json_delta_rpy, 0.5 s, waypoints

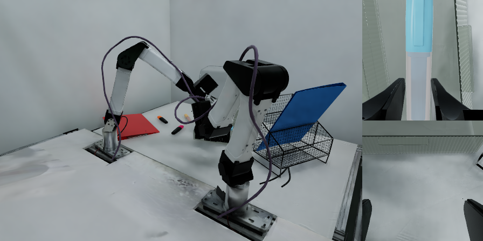R 232 -92 101, 92 24 -31, 27 -96 6, 83. L 348 -26 99, 48 -50 -73, -88 -19 -45, 21. Camera -548 -538 516, 72 58 -37, 63 -78 0

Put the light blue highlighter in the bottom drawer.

{"right": {"position": {"x": 1.9, "y": 13.6, "z": 10.7}, "rotation": {"roll": 3.6, "pitch": -1.1, "yaw": 1.6}}, "left": {"position": {"x": 30.3, "y": -21.0, "z": -32.6}, "rotation": {"roll": -0.8, "pitch": -2.5, "yaw": -0.9}, "grip": 0.06}}
